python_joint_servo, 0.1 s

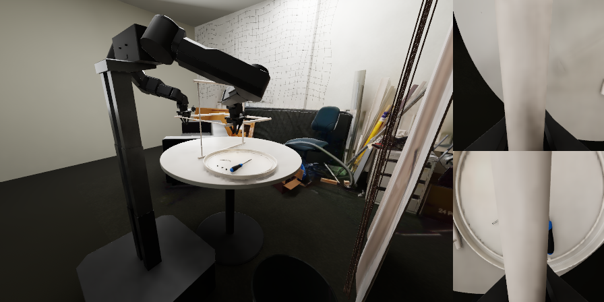R joints -54 46 84 -109 -82 -61 60, 384 -235 200, 9 1 -100, -1 -100 -1, 20. L joints 61 -48 -92 111 92 64 -53, 377 237 205, 9 1 -100, 1 -100 -1, 23. Camera -384 -854 409, 71 63 -31, 67 -75 0
right.servo_j([-0.950, 0.810, 1.460, -1.894, -1.435, -1.069, 1.055])
right.gripper.move(0.020)
left.servo_j([1.067, -0.839, -1.600, 1.938, 1.611, 1.115, -0.920])
left.gripper.move(0.023)

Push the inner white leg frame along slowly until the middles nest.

right.servo_j([-0.939, 0.813, 1.504, -1.896, -1.427, -1.090, 1.076])
right.gripper.move(0.019)
left.servo_j([1.000, -0.830, -1.617, 1.886, 1.621, 1.097, -0.899])
left.gripper.move(0.024)
